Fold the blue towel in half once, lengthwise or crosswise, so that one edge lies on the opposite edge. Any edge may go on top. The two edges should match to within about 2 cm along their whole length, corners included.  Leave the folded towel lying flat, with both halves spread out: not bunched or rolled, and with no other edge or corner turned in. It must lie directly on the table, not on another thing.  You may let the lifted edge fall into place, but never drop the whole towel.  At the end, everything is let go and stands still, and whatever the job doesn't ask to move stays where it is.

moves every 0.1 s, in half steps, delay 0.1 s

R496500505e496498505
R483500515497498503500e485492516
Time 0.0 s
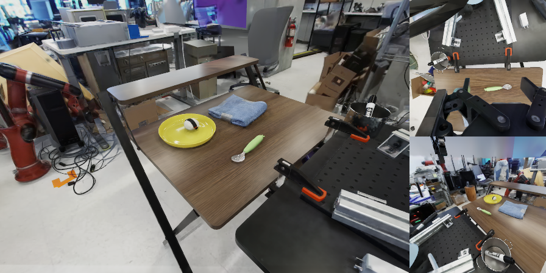C535 R559501330522598501421518441086e640411259

R464500533493494506500e469482535
R437500557492490510500e446472561
R415506585488486515500e423466588
R399514615485486516500e401464616
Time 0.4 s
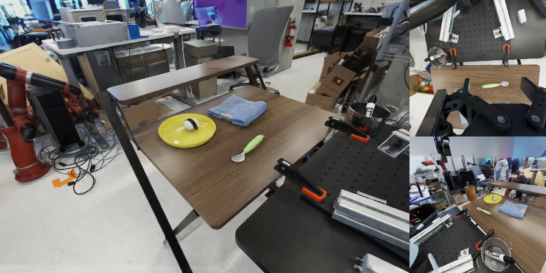C535 R555501333518598500422515439086e636409264

R392530645483484517500e381468640
R388548671482484519500e368480663
R390568693482486519500e360496682
R398592713486486518500e358518694
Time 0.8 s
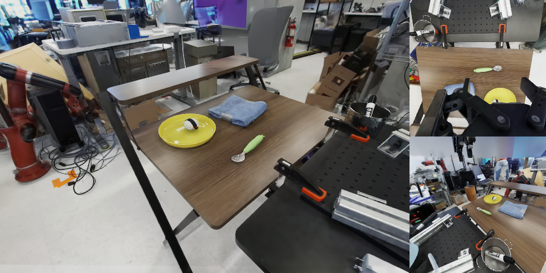C535 R543503349510599497426506433086e625405277

R410614727489488517500e360542699
R426636733494488515500e367566699
R446602666495490509500e403558645
R461614665496490509500e413572640
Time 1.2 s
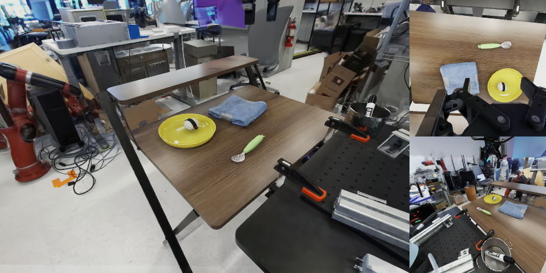C535 R531520384502600493430497429086e605409305

R474622670501490509500e424586634
R491642688505488508500e427602637
R512660689508488507500e434618637
R525666677507488505500e441626629
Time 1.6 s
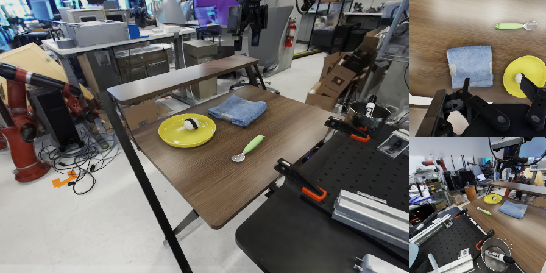C535 R530539407500600494433496426086e594420324

R530656653507488503500e452622612
R525632628508490501500e463610589
R517600599508490501500e474590567
R507562569506492502500e483564543
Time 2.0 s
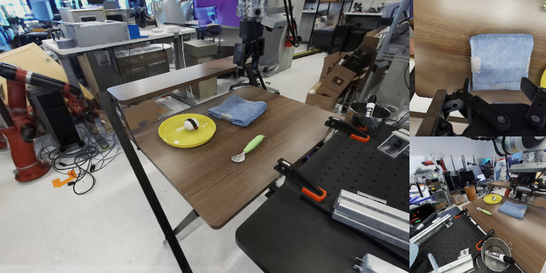C535 R537563428501600497436499423086e588436340

R498528544503494503500e491536524
R493504529503496503500
R490492520
R493490512
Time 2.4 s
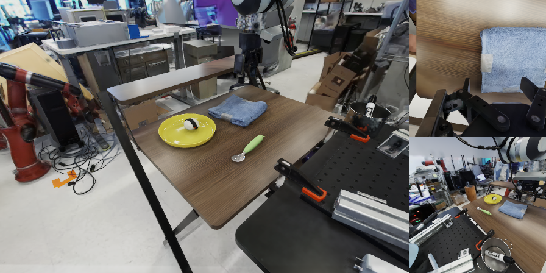C535 R538570433502600499438500422086e586442344

R496494509
R498496506
R500498506
R500498504
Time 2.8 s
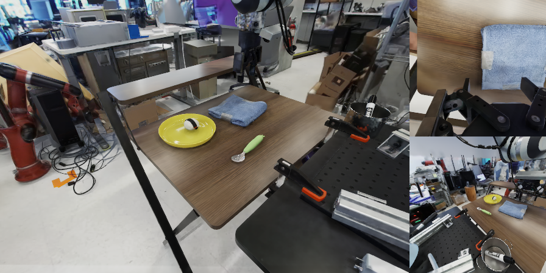C535 R538569435501600499438500421086e586442344

hold
hold
hold
hold
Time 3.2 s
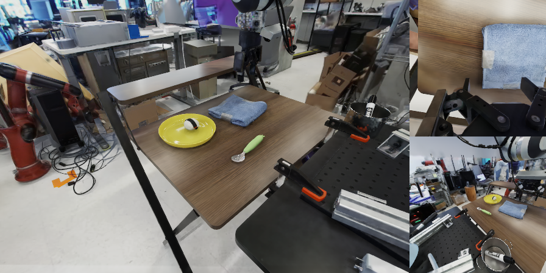C535 R538568435500600499438500421086e586442344

R499516504500500500460
R497530507500500500460
R497554514500500500460
R497572518500500500460
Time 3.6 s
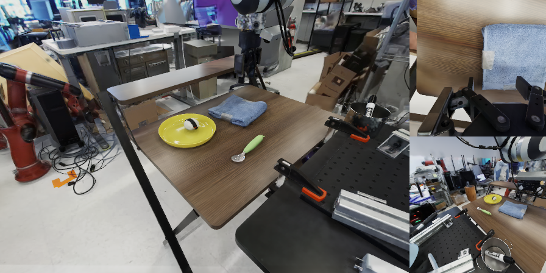C535 R538570435500600499438499421070e586444345

R497586518502500501465
R497592518502498501474
R496574516502500501483
R497554514502500501492
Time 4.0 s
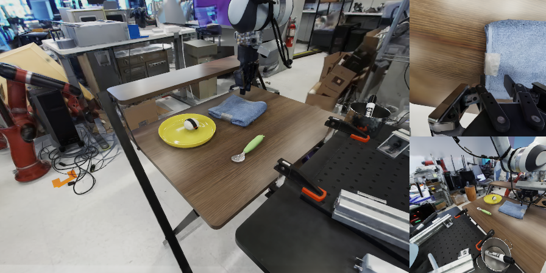C535 R538582436501600499439500421034e583451348

R496530511
R496514511
R496504509501500503470
R497502507501500503470
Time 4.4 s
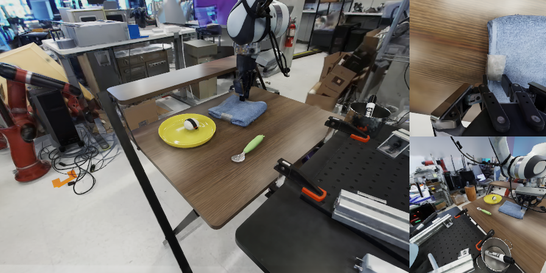C535 R537588437501600499439500421028e582456350

R500502504501500503473
R501502503499502502482
R501502503499502502490
R501502503499502502490
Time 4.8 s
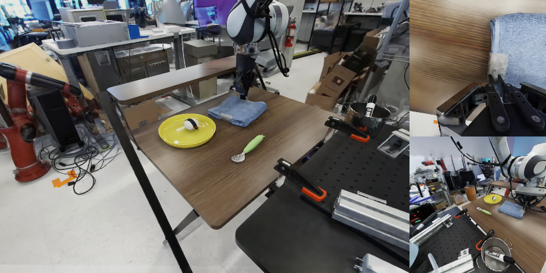C535 R537588437501600499439500421010e582456350

R501482503499500502490
R500464500
R501430496502500501490
R502400490503500499490
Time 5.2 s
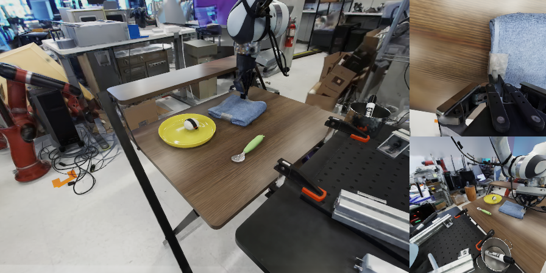C535 R537587439500600500439500421009e583456350

R502380477507500492490
R504372461510500485490
R502388441518500477490
R499406426524504471490
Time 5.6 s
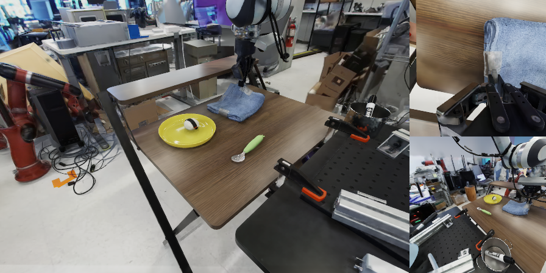C535 R534573441500600506440505420009e583449346

R505438433518504477490
R511464449512504485490
R523480468505504491490
R534486485505506493490
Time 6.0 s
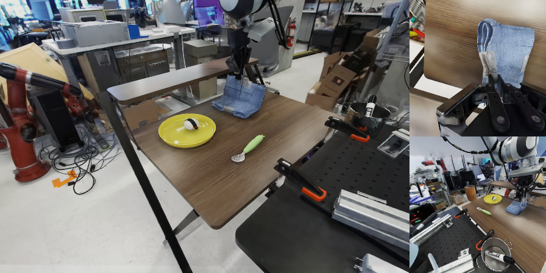C535 R531565434509599513441516420009e579441338

R530486490504506495490
R521484489504504495490
R515486484
R508488486
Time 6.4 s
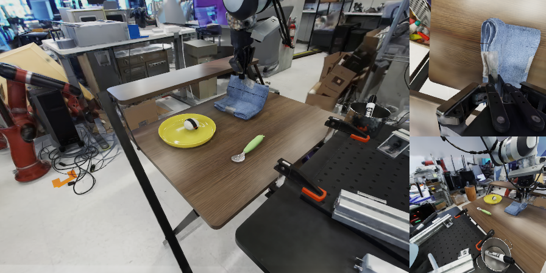C535 R534565434511598514440518422009e579439337

R502494488
R498498493
R496502499
R497504503
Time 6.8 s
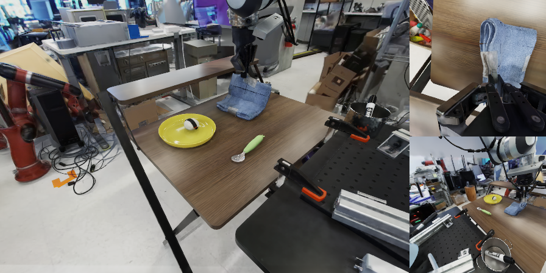C535 R535563432512598514440519422009e580437336

R498504506
R498504506
R498504506
R498504506
R498504506
R498504506
R498504506
R488504491514500491490
R478504479527500480490
R466510461536500473490
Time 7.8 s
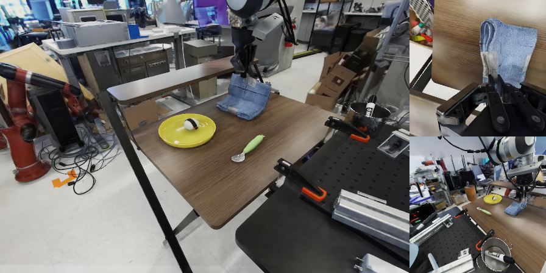C535 R535563432514597518441522423009e578437334

R458516443539500470490
R457526438539500470490
R461534440539502470490
R467544446534502474490
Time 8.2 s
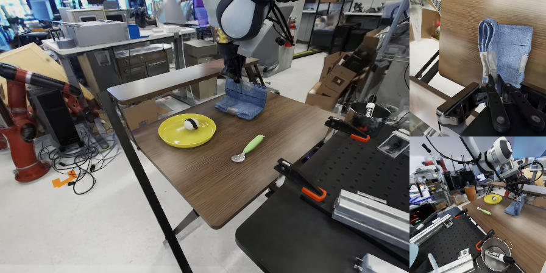C535 R527565424528589536446545429009e568439324

R469550452530502477490
R474540456524502482490
R475528460522502483490
R475512465517504485490
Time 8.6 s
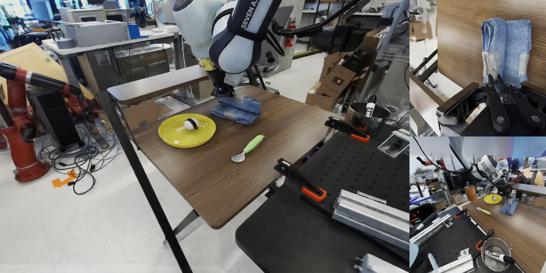C535 R521573415535581547451558435009e558445315

R474504468513504488490
R476504473510504491490
R480508479507504492490
R490510487505504493490
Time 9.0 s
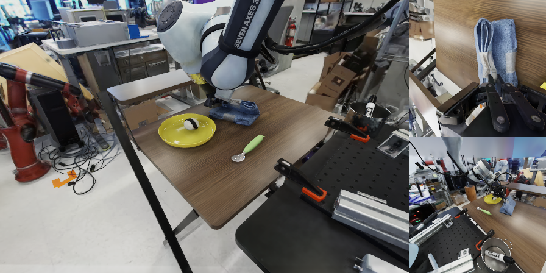C535 R516576408538577552454564439009e553449309

R495510492503504493490
R500508496502504494520
R501504496502504494520
R501500496501504496520
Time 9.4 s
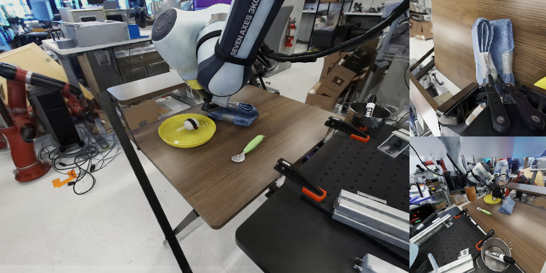C535 R514578406539575553454566440014e552451308

R503498497501504496512
R498480493499504497500
R496464488
R493430484493504502500
